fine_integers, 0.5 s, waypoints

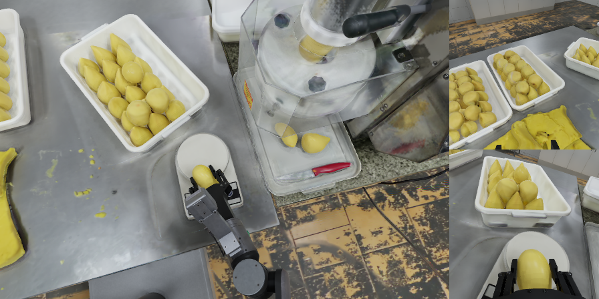R 307 -311 116, 90 21 -38, 30 -93 21, 45. L 366 432 293, 77 -29 -56, -37 -93 -3, 70. Camera 127 -323 775, 34 -7 -94, -22 -98 0
30714,-31136,11583,25411,5840,17521,4467,36601,43162,29323,26062,-5210,13844,7040

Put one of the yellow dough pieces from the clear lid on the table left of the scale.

33320,-18375,8846,25495,6021,17621,4276,36601,43162,29323,26062,-5210,13844,7040
